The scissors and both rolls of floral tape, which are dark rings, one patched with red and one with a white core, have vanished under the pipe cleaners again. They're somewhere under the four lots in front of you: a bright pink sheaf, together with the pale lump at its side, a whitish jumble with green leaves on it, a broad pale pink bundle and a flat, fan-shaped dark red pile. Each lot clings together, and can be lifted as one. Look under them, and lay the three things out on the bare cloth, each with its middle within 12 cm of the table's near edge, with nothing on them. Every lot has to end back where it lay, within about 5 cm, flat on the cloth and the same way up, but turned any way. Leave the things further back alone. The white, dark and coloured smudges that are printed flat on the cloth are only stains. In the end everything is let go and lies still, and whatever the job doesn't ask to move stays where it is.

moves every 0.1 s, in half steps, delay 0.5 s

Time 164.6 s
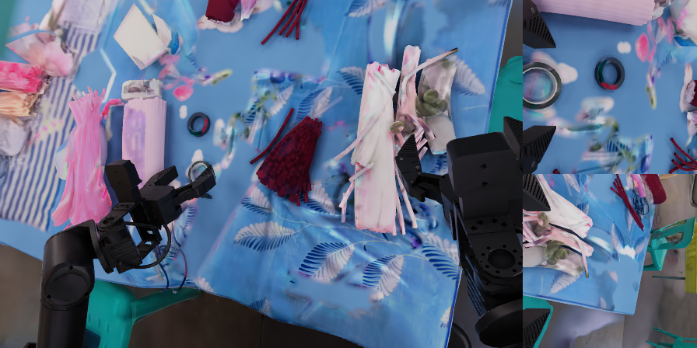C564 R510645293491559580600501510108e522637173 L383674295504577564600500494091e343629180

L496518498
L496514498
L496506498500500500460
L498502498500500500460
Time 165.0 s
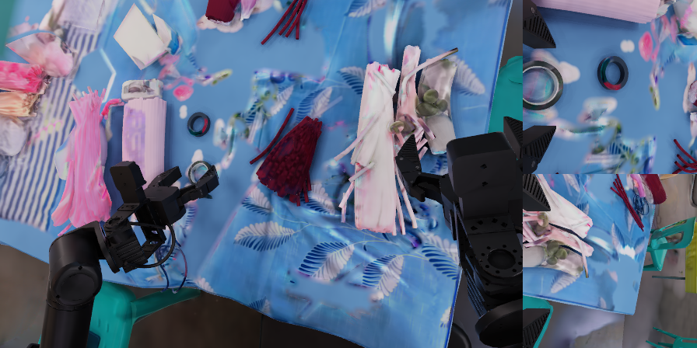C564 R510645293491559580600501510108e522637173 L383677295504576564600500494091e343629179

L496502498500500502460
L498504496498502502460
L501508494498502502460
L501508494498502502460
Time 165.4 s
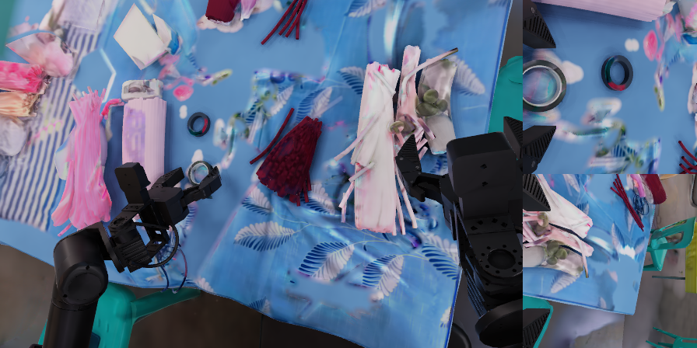C564 R510645293491559580600501510108e522637173 L383680295504576564600500494088e343629179

L501506494498500500460
L501506494
L499506494
L499506494
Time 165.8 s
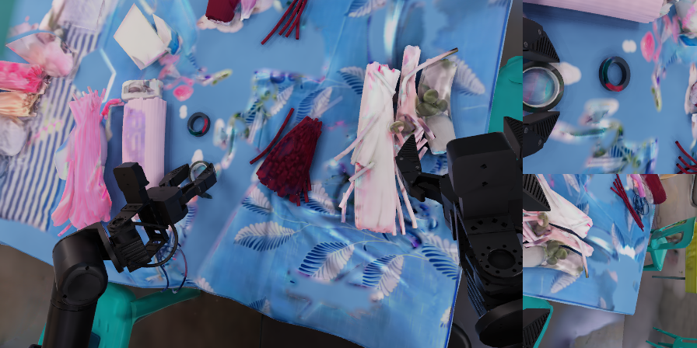C564 R510645293491559580600501510108e522637173 L382679296504576565600500494061e343629179

L498506496
L500506496
L500506496
L498506496
L500506496
L498462496
L498416496
L486392498
L475396493508498501490
L459436469
L450464458
L456484459
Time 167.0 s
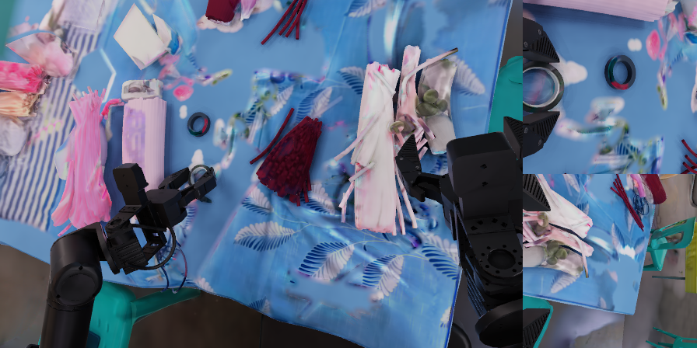C564 R510645293491559580600501510108e522637173 L383677293504578562600500493061e342628179

L459490457e473470440
L453492452e474464429
L446496445
L465494468
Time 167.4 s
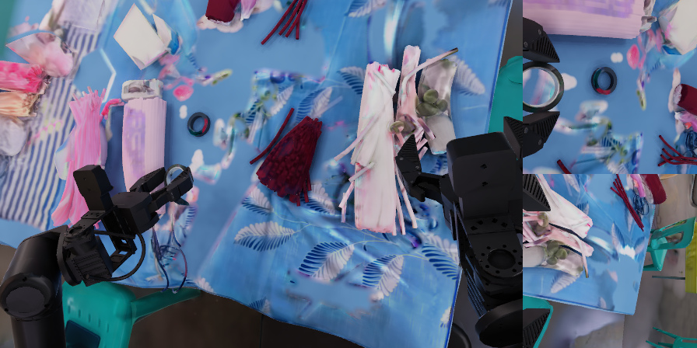C564 R510645293491559580600501510108e522637173 L378662288505577564600500493061e340626177

L467494468
L461492457
L448496444
L466494466
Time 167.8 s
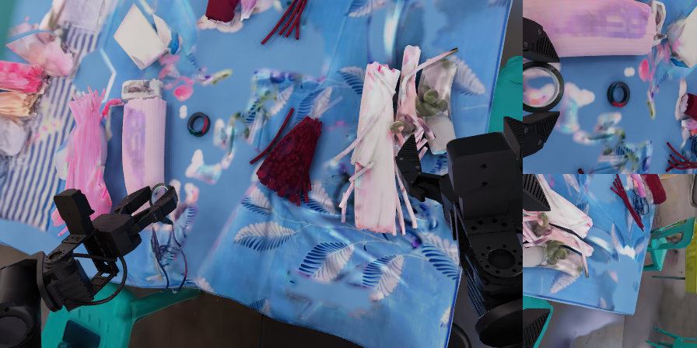C564 R510645293491559580600501510108e522637173 L370661279505577564600499493061e336621164

L467494468
L460492459
L448496444
L468496466
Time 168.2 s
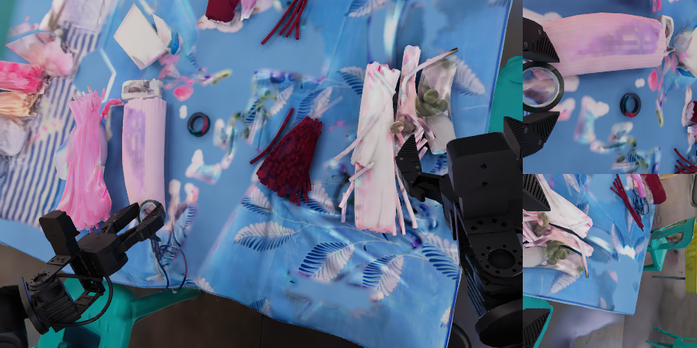C564 R510645293491559580600501510108e522637173 L364661271505577564600500493060e335617154

L468496466
L461492457
L448498444
L452508446
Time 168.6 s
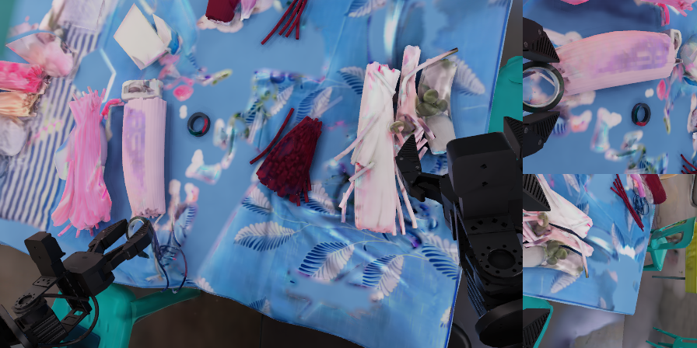C564 R510645293491559580600501510108e522637173 L355661261505577564600499493060e337610140

L454518448
L468516464
L480528480
L489538491
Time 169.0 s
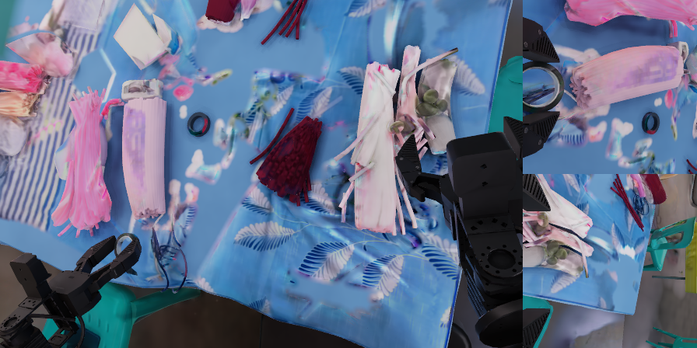C564 R510645293491559580600501510108e522637173 L348662252505577564600499493060e340602130

L493540489
L498532496
L500526502
L502522504
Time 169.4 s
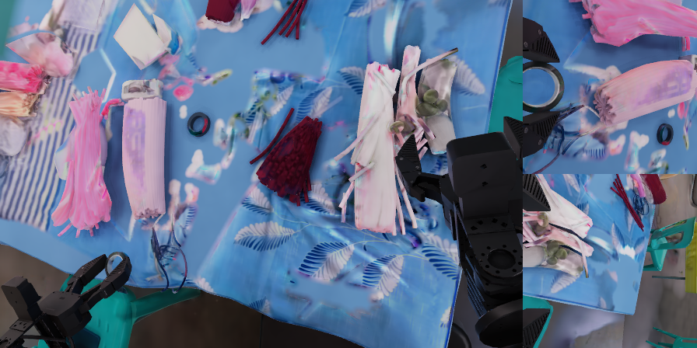C564 R510645293491559580600501510108e522637173 L341665244504577564600500494060e344594121

L501514508
L501510508
L501508508
L501508508
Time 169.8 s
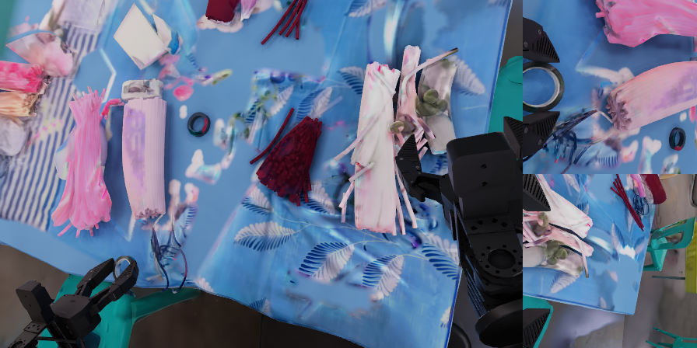C564 R510645293491559580600501510108e522637173 L339672242504577564600500494060e345595121

L501508508
L501504510
L501500510504502500531
L499498506502502500531e506508501
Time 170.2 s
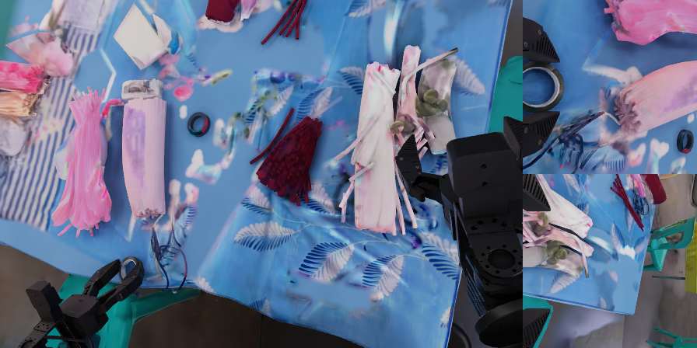C564 R510645293491559580600501510108e522637173 L339677241504577563600500494060e345596122

L500498504502500500528
L499492508504498500513
L499492508
L502494504
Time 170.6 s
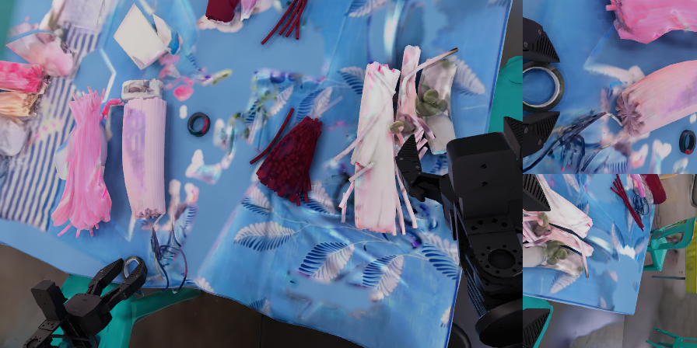C564 R510645293491559580600501510108e522637173 L339679242504577564600500494061e345597122

L500496504
hold
hold
hold
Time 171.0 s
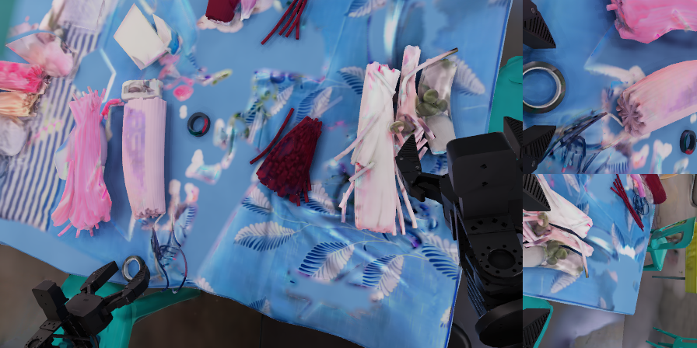C564 R510645293491559580600501510108e522637173 L339680242504577564600500494090e346598122

hold
hold
L500456500
L502414502
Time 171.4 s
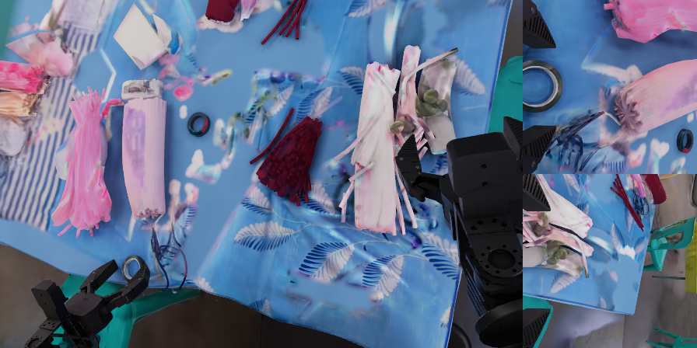C564 R510645293491559580600501510108e522637173 L339679242504576565600500494091e346598122

L511412527
L519436548
L529460566
L530476572
L531490564
L533494564
L535496566
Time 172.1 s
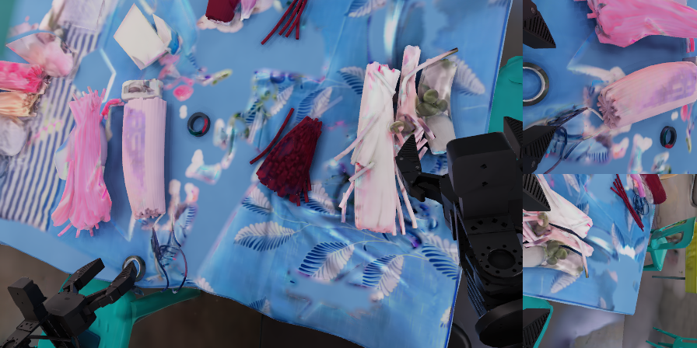C564 R510645293491559580600501510108e522637173 L340668244504577564600499495091e346596121

L536494571
L534494570
L534496568
L536496569e494540588
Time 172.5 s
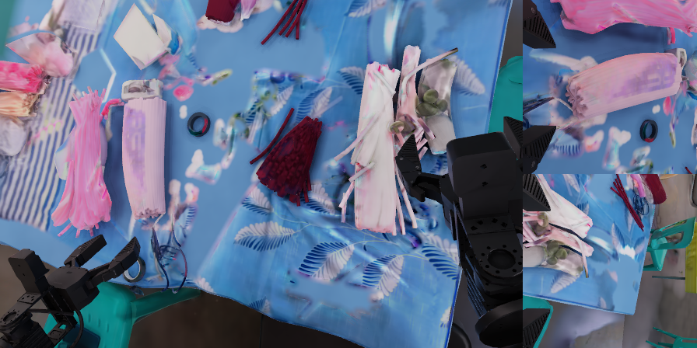C564 R510645293491559580600501510108e522637173 L346662258503576565600500495091e339606134

L536496569e496534588
L536494571
L534496568
L534496568
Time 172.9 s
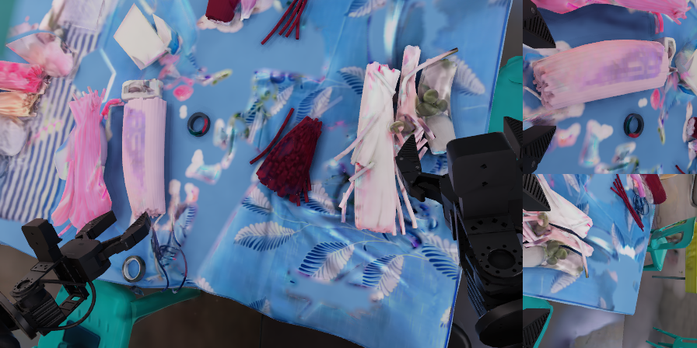C564 R510645293491559580600501510108e522637173 L352662269503576565600500495091e335614147

L536496569
L534496568e497498582
L535496566498502500500e497492580
L531498566
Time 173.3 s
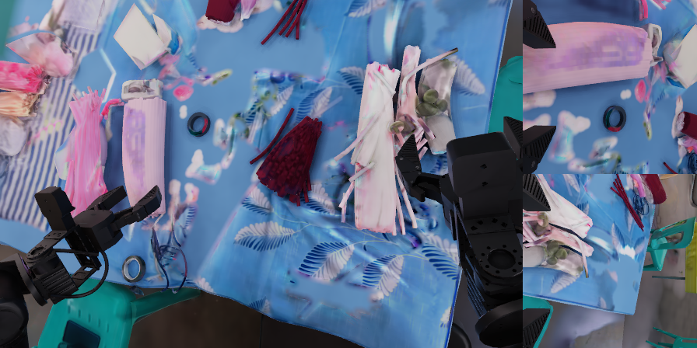C564 R510645293491559580600501510108e522637173 L359661284503576565600500495091e335621166

L535498566
L535498566500502500495
L535498566500502500495
L533498564
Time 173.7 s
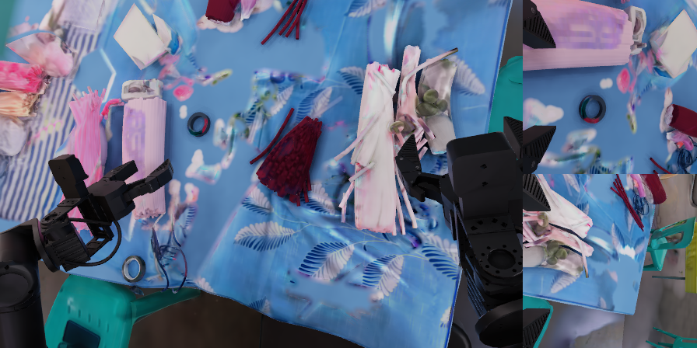C564 R510645293491559580600501510108e522637173 L366660298504576565600500494091e336623182

L533512560
L530522556
L524520539e514492536
L512526519
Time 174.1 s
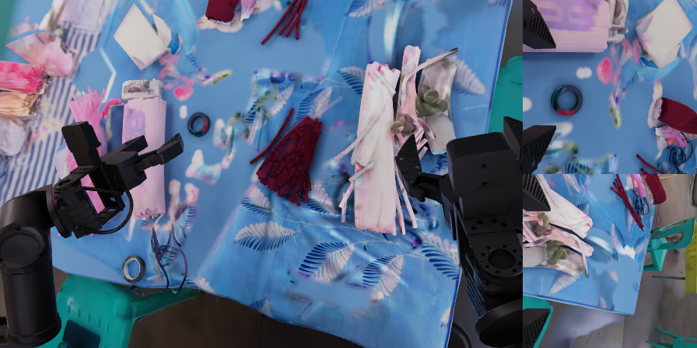C564 R510645293491559580600501510108e522637173 L372660309504576565600500494090e338623195

L503534506
L500538498
L500534496
L498530498
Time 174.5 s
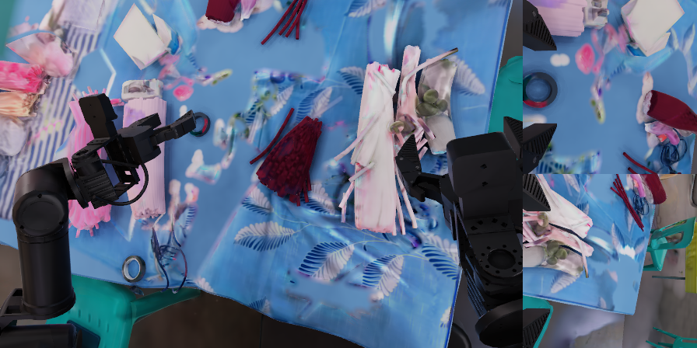C564 R510645293491559580600501510108e522637173 L378662323504576565600500493086e344623206

L498524498
L500522496
L500522498
L500524496
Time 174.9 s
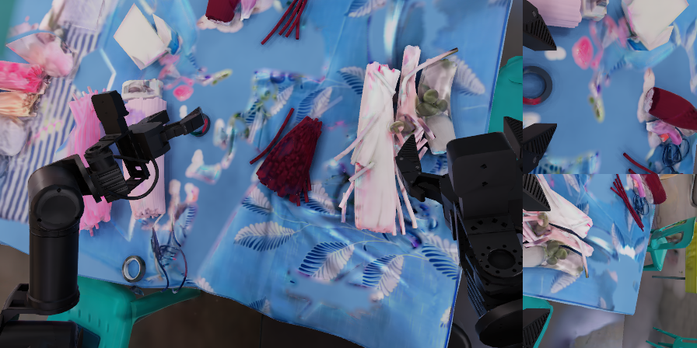C564 R510645293491559580600501510108e522637173 L379666325504576565600500493086e345622208

L500520496
L500514496
L500508496
L500506496
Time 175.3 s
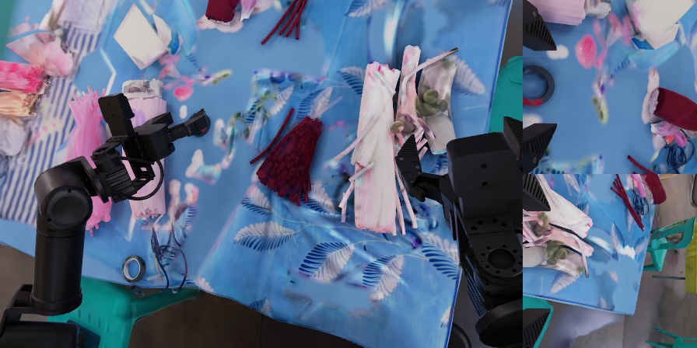C564 R510645293491559580600501510108e522637173 L379670325504576565600500493086e345623207

L500506496
L500506498
L502504498
hold
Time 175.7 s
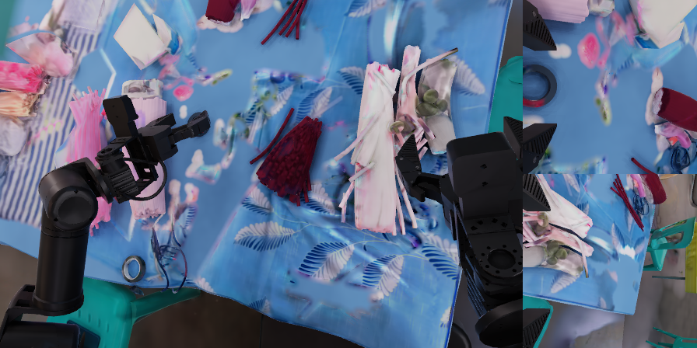C564 R510645293491559580600501510108e522637173 L379672325504576565600500493086e345623207

hold
hold
L500512500
L498520500
L498522498
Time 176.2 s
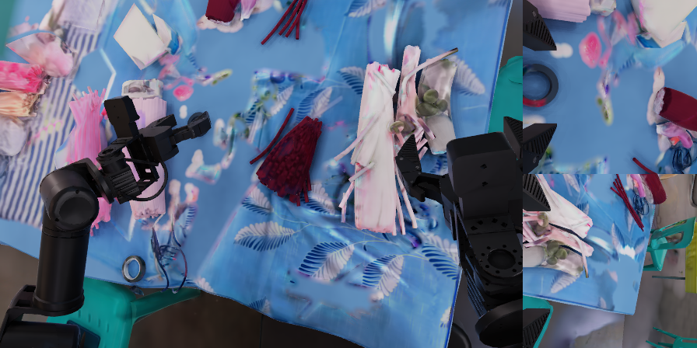C564 R510645293491559580600501510108e522637173 L379673325504576565600500493086e345623207

L498518498
L500516500
L500518498
L500516498
L498514498
L500506500498500500460
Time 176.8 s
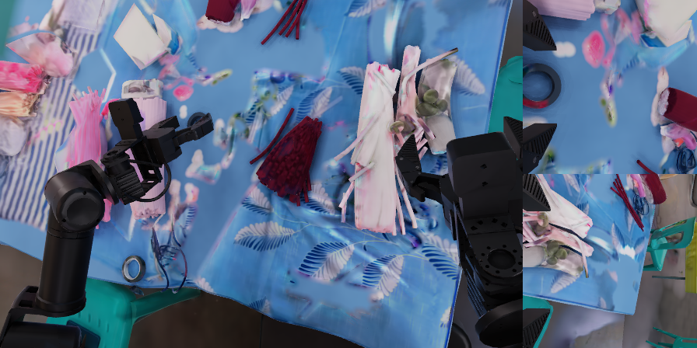C564 R510645293491559580600501510108e522637173 L379676325504576565600500493086e345624206

L500502500498500500460
L500498502500500500460
L500500500500500500460
L500502498500500500460
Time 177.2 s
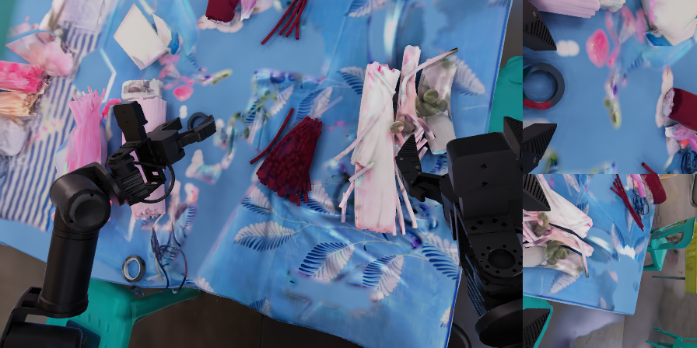C564 R510645293491559580600501510108e522637173 L379679325504576565600500493086e345624206

L500502498500500500460
L500502498500500500460
hold
hold
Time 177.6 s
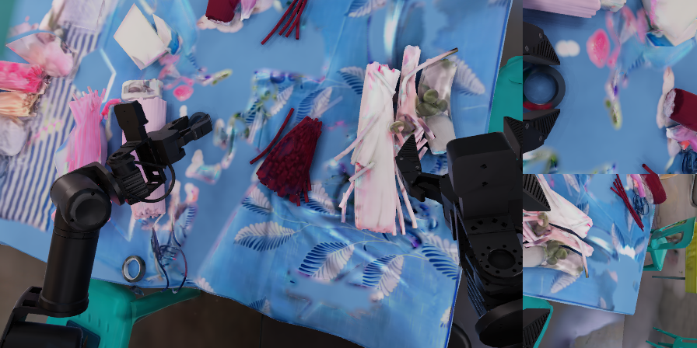C564 R510645293491559580600501510108e522637173 L379679325504576564600500493054e346624206

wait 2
L500454500
L498408498
L480388496
L462402484506498501490
L450444462
L449466456
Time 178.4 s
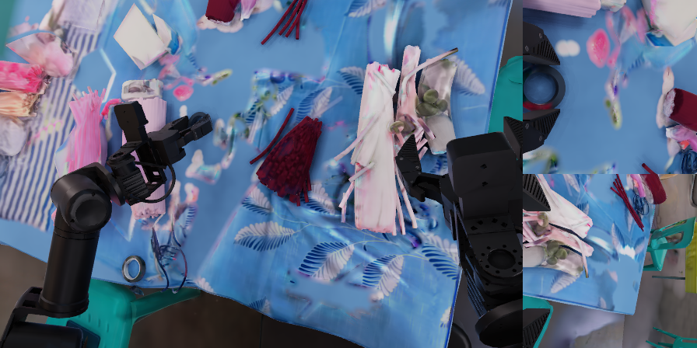C564 R510645293491559580600501510108e522637173 L379679324504577563600500493054e345624206

L449482452
L451484450
L447484450
L445484449
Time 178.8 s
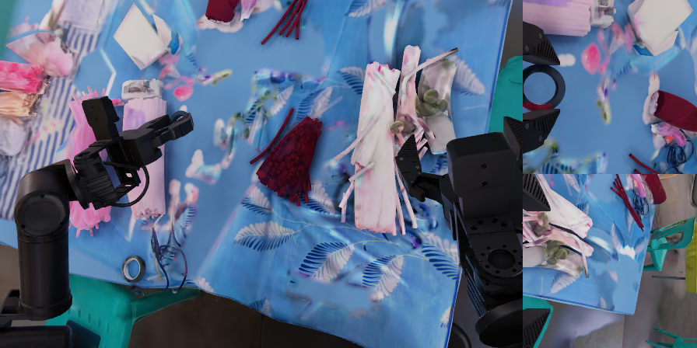C564 R510645293491559580600501510108e522637173 L376663320505577563600500493054e341621204

L463488468
L465490468
L459486457
L445484449
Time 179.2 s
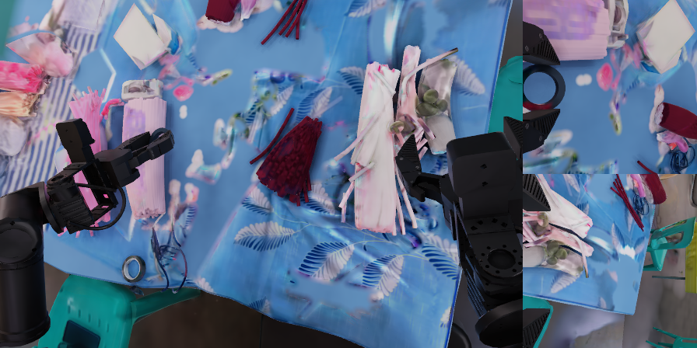C564 R510645293491559580600501510108e522637173 L366660309505577563600500493054e334619194

L461488467
L463488468
L459486457
L445486449
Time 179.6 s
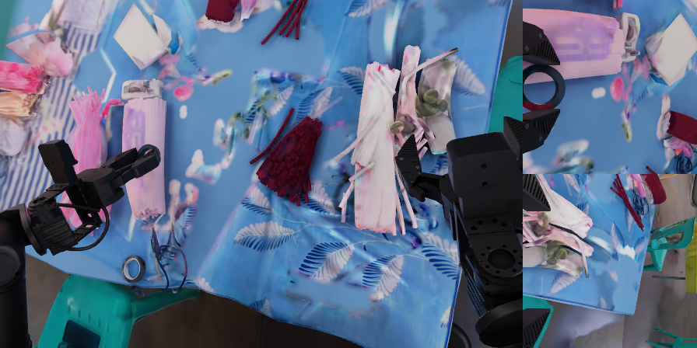C564 R510645293491559580600501510108e522637173 L360659302505577563600499493054e330617185

L464490466
L464488466
L459488457
L446488447
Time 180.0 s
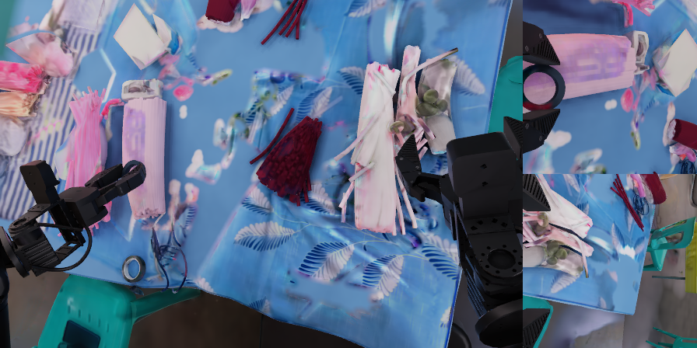C564 R510645293491559580600501510108e522637173 L351657292505577564600500493054e327613174

L466490466
L465488468
L458486459
L446486447
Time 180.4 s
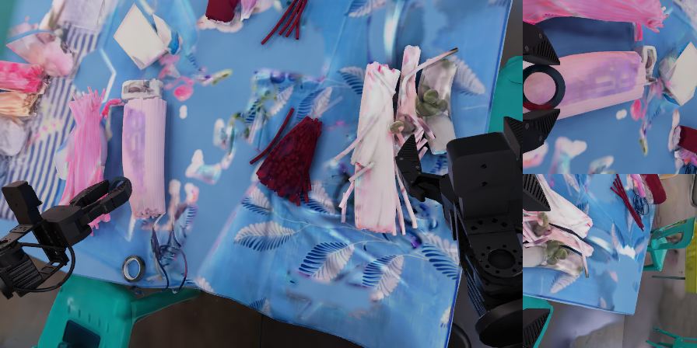C564 R510645293491559580600501510108e522637173 L343656283505577564600500493054e327611163

L466490466
L465490468
L460486459
L446488447
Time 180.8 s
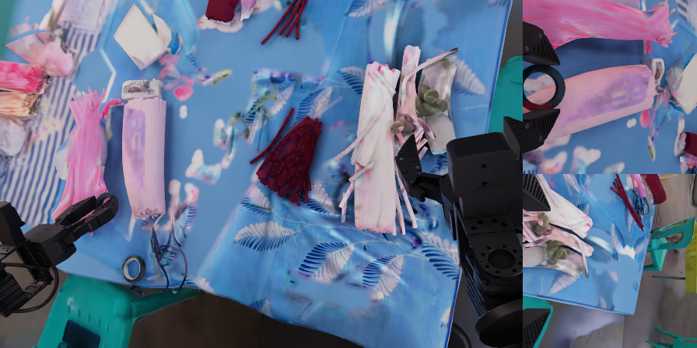C564 R510645293491559580600501510108e522637173 L336655274505577563600500493054e328608153

L464490466
L464492466
L459488457
L446490445
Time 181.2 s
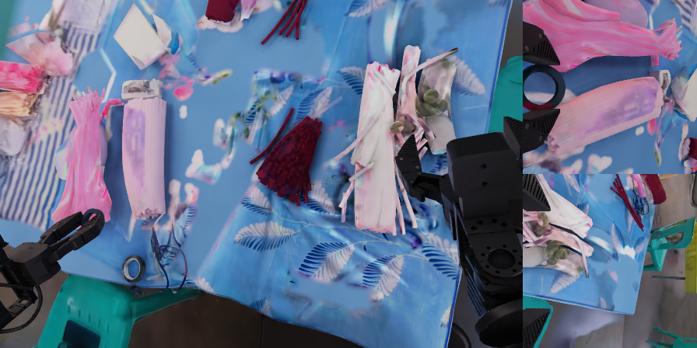C564 R510645293491559580600501510108e522637173 L328654265505577564600499493054e330603144

L465492468
L467510470
L464522464
L469522468
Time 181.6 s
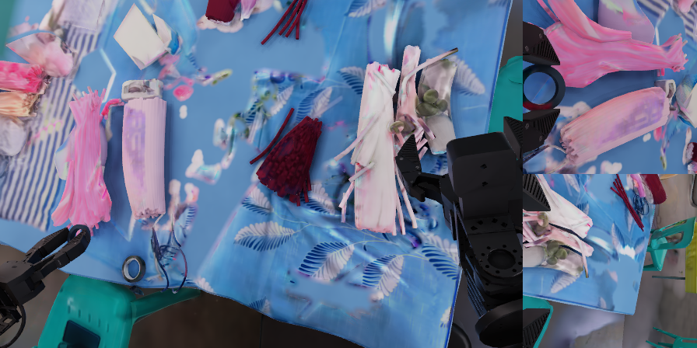C564 R510645293491559580600501510108e522637173 L321653256505577564600500493054e332599136

L486534484
L491550493
L495568491
L500562500
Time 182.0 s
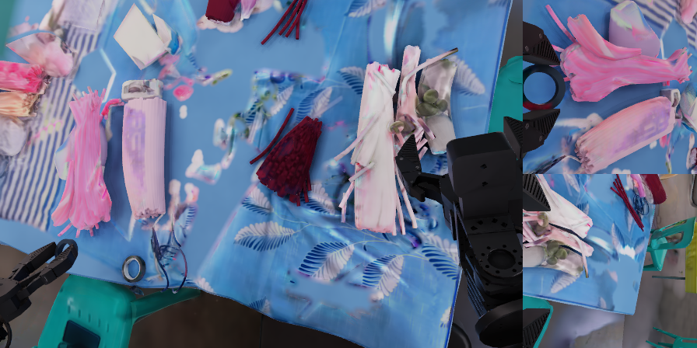C564 R510645293491559580600501510108e522637173 L313653248504577564600500493054e335595130

L504552504
L501528506
L501520506
L499520508
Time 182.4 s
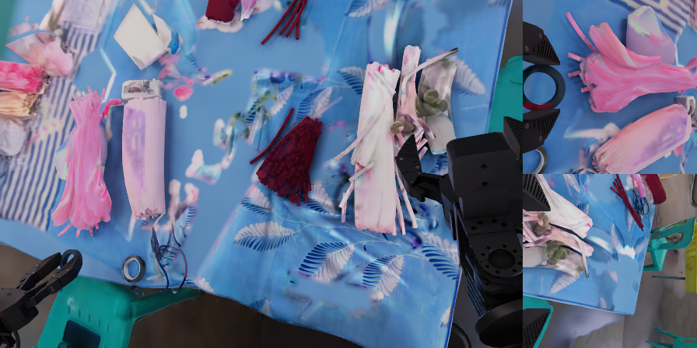C564 R510645293491559580600501510108e522637173 L309660244503577564600501493054e338594127

L501524508
L499518508
L499512510
L499510508
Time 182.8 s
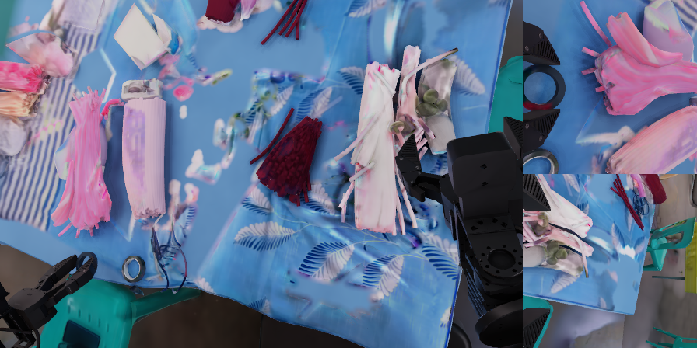C564 R510645293491559580600501510108e522637173 L309671243504577563600500494054e338597128

L501510510
L501510508
L501508508
L499502508502500500532
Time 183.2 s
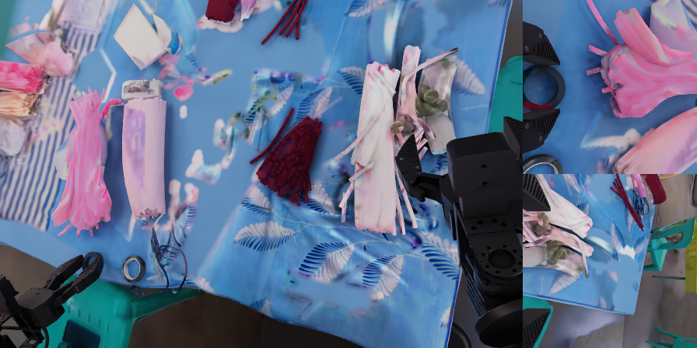C564 R510645293491559580600501510108e522637173 L309676243504577563600500494054e339599129

L499500508502500500532
L499500506502500500529
L499496508502500500513
L499494508
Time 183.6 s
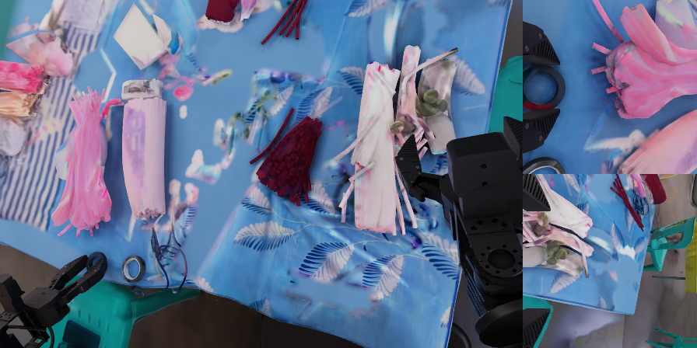C564 R510645293491559580600501510108e522637173 L309679243504577564600500494054e339600130

L499494508
L499496506
L500496504
L500498504
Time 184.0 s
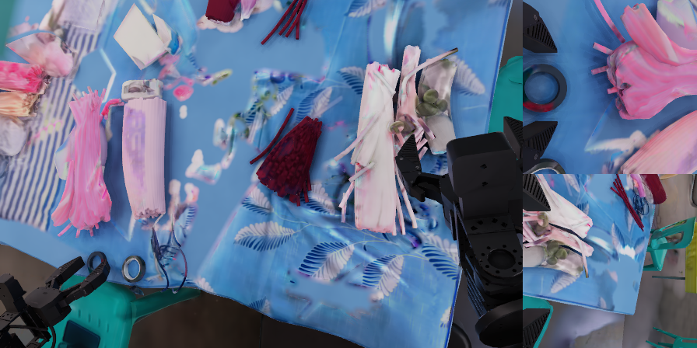C564 R510645293491559580600501510108e522637173 L309680243504577564600500494083e339601130

hold
hold
hold
hold
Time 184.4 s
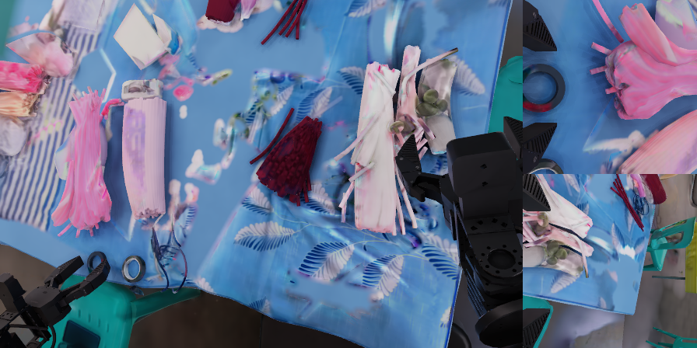C564 R510645293491559580600501510108e522637173 L309680244504577564600500494085e339601130

L500452500
L500404500
L511394513
L524414523
L540448539500496502506
L545472549502492502506
L549484548502494500505
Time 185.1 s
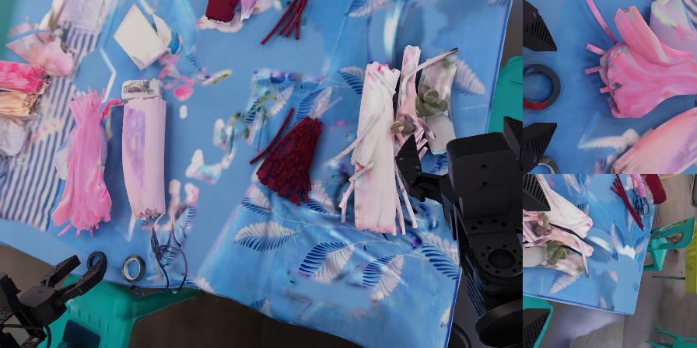C564 R510645293491559580600501510108e522637173 L310673245504577564600499494085e338600130

L553490548500496500508
L554494553500494500506
L558496557502494498505
L542496539
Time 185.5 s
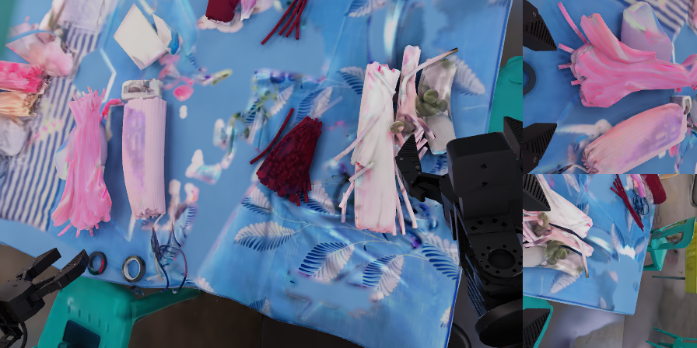C564 R510645293491559580600501510108e522637173 L314659250501577564600500497087e337598130

L542496539500498498505
L545500545500494500505
L558496559502494498500
L544498539
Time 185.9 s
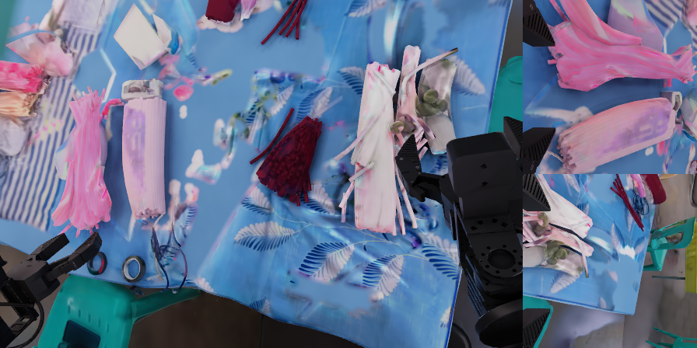C564 R510645293491559580600501510108e522637173 L323658258498577564600501502094e336605137

L542498539500496498506
L542504541500492500505e495516546
L551498548e487504543
L533506528498498500500
